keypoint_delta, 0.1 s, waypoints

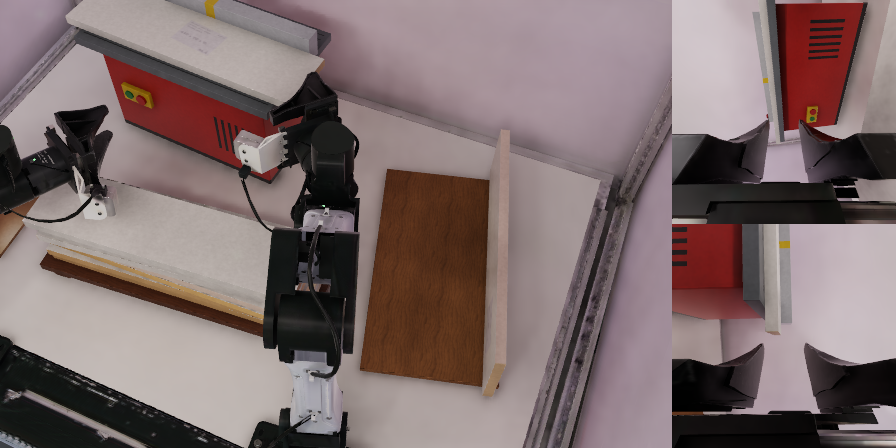R -41 820 820, -41 -1 91, 0 -100 -1, 58. L -357 848 783, 76 12 63, -9 99 -8, 42. Camera 1073, 0 82 58, 100 0 0

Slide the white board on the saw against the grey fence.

R483513514497507497497498499 L509481530511484495504475488
